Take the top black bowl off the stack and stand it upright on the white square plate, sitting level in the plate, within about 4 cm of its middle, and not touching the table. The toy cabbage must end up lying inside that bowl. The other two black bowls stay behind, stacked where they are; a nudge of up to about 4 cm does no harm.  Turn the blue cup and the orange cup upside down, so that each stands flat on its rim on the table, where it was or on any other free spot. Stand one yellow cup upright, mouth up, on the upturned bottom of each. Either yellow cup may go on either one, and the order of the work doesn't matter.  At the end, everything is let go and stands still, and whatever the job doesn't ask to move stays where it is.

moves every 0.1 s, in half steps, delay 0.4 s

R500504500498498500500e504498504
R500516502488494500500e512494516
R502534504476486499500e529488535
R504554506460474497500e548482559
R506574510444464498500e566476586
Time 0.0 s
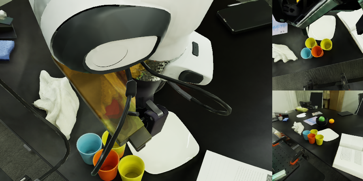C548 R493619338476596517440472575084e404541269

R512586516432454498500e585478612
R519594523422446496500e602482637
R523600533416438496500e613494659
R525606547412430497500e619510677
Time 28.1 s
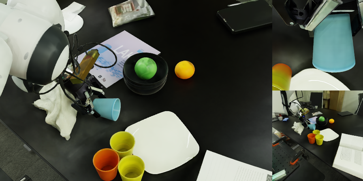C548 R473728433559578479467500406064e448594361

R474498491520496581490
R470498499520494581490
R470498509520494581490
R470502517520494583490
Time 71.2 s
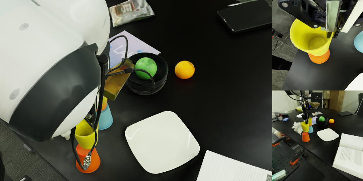C548 R467701397495599487461486409004e467560315

R494496498
R494496498
R496496498
R498496498
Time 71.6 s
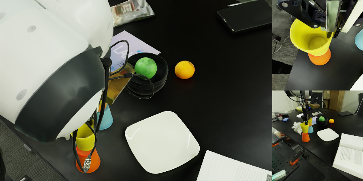C548 R467702397494599487459486410004e468561315

R500496498
R500496496
R500496496
R502496496
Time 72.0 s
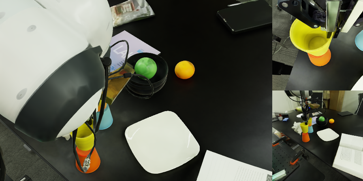C548 R467702397494599487458486410004e468561315

R500500494
R498502492500496500496
R498514492
R498524492
R498528492
R498528494
R498524498
R500518500
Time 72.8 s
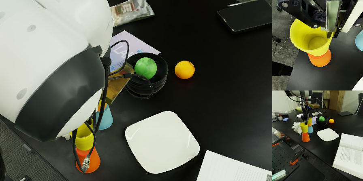C548 R467702397493599487458485411004e468561316

R500516502
R502514504
R502514504504498500540
R500512504502498500540
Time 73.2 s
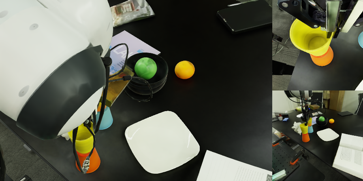C548 R466704396493599486458484411004e468561316

R498508502502500500538
R498504502502500500528
R500490504500502500519
R502478504500502500509
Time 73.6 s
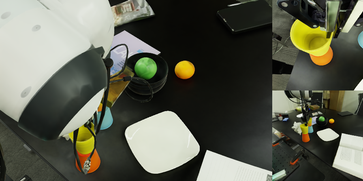C548 R467705396494599486459485410011e469562317

R506438510
R510398516
R531386537504498496500
R553388550506492492500
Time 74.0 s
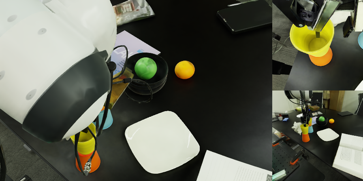C548 R466706396493599487460485410044e469562316

R576422580510486490500
R589452603512482492500
R600478625516480494500
R606498641518480493500
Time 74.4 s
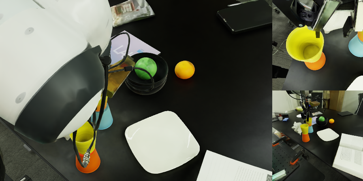C548 R468696403494599492458490410043e468560315

R608538651520478495500
R609572659520478497500
R600602653520480499500
R592622645520482501500
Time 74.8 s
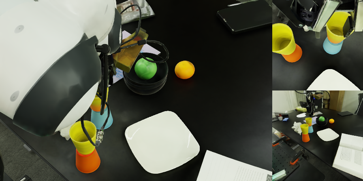C548 R481687418502600501464502407043e468561317

R569602612516486502500e544644565
R550574581510490502500
R531538549506494502500
R523508529
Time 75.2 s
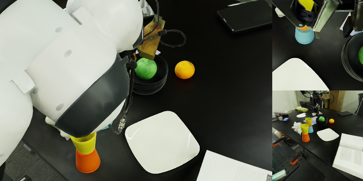C548 R496695439506599512473513405043e475576327

R517492518
R510488510
R506490506
R502494502
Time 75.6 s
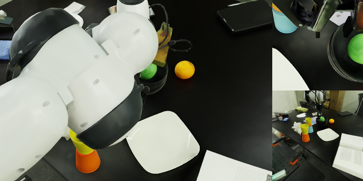C548 R502708449504598518476518405043e480591334

hold
R498500496
R496500494
R496502494
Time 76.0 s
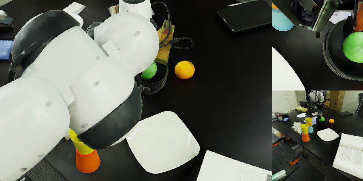C548 R504707451505598519477520405043e480593335

R496500496
hold
hold
hold
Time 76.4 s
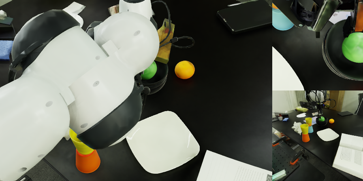C548 R504706451505598519478519404043e480593335

hold
R504506498
R508512498
R508538504
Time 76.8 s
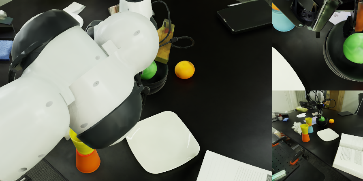C548 R504706451504598518478519404043e480593335

R508560510
R508576514
R509582518
R511564522
R511544522504498492500
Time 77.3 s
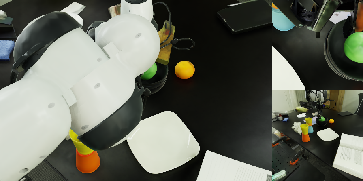C548 R504708451503598518477518404043e480594335

R515522522506498492500
R515508518506498492500
R514502516506498492500
R512500514506498492500
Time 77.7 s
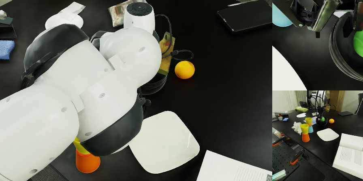C548 R503720451500599516476516404043e481602338

R510502512504498492500
R508502512504498492500
R506504508504500492500
R506502506502500494500
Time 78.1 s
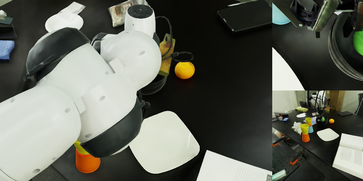C548 R504720452500599517476516404043e481604339

R504500502
R504498498
R502496498
R502498498
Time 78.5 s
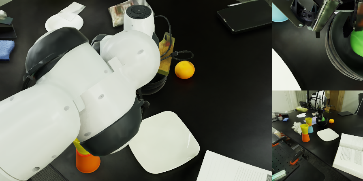C548 R505721453502598518478518404043e480604339

hold
hold
hold
hold
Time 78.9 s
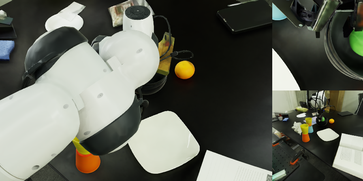C548 R505721454504598518478519404043e480604340

hold
hold
R500498498500500500460
R498498498500500500460
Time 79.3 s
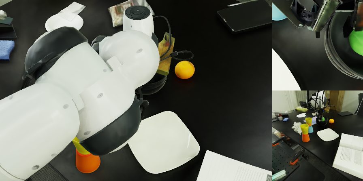C548 R505721454504598518478519404043e480604340

R498498498500500500460
R498498498500500500470
R498498498500500500479
R498498498500500500490
R498500496
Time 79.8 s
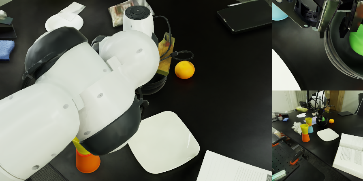C548 R505721454504598518477519404025e480604340

R498500496
R498500496
R498500496
hold
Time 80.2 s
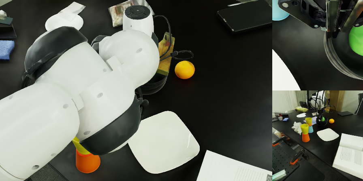C548 R505721454504598519477519404003e480604340

hold
hold
R500490500
R500480500
R500444500
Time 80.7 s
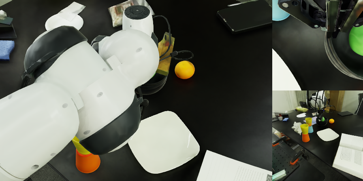C548 R505721454504598518477519404003e480603340

R502410498
R499386482500512502497
R495376464498524504497
R488406426496548504497
R483440396494568506497
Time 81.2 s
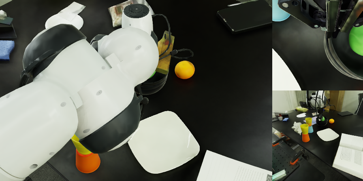C548 R506718454505598519478519404003e480601339

R478470373496584506497
R480484365498592504497
R484500362500596502497
R484510366500598502497
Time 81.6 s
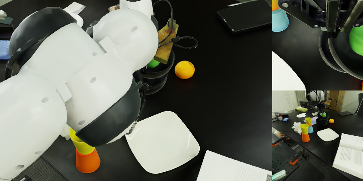C548 R507704451509598519464521409003e479590334

R484540370502598500497
R483568378502598498497
R483582396502588498497
R482586414502578498497e495510520
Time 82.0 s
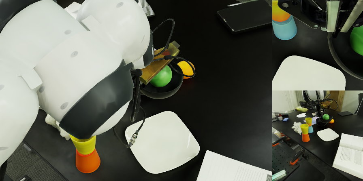C548 R505704431514598512426518436003e475577329

R485560452504554498497
R489536482504534498497
R492516510504516498497
R495506524504506498497
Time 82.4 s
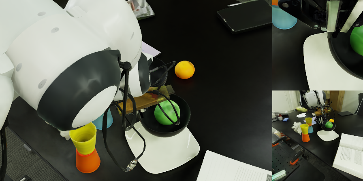C548 R504717407518598501403518485003e472571327

R495502530
R497502528
R497502528
R499502526
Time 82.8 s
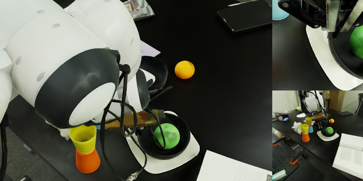C548 R503722401518598499402518501003e472572328

R499502526
R501502522
R502504516
R502506508
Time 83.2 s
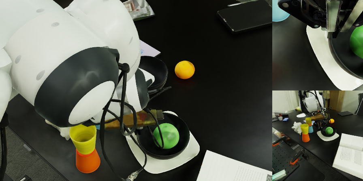C548 R502722402519598500402519502003e471572329

R502508502
R500506500
hold
hold
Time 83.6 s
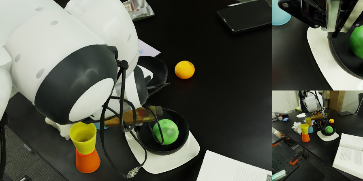C548 R502721405519598501402519500003e471572330

R500496496
R500496496
R500496496
R500496496
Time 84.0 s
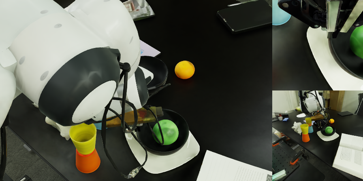C548 R502722405519598501402519500003e472573330

R500496496
R500498494
R500498494
R500498494
R498498496
R498498496
R498498496
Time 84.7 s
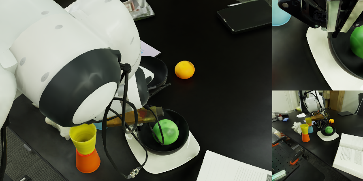C548 R503722406519598501402519501003e472573330

hold
hold
hold
R502500500
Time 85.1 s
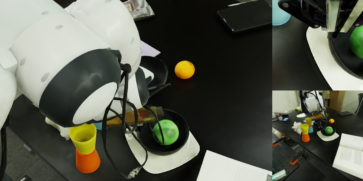C548 R502722405519598501402519501003e472573330

R506502504
R506516504
R506528504
R506540504
R504550506
R506548510
R506540516
R507530520
R507522522
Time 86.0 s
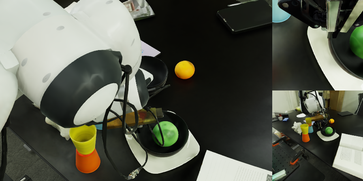C548 R502724404519598500402519499003e472574330

R507518522
R507516520
R505514518504502500537
R500510514502502500537
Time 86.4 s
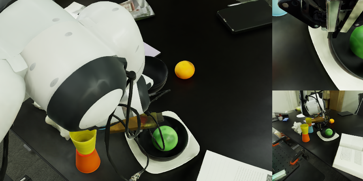C548 R502728403518598499402518498003e474577331

R500506508502502500534
R500504502500502502525
R496492498500500502516
R494482496500500502506
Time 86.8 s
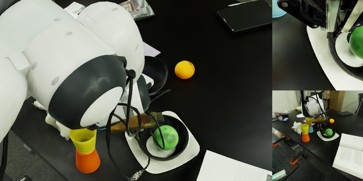C548 R503729405519598500402519499010e474578332

R490450494
R484418494
R482388493
R481370481
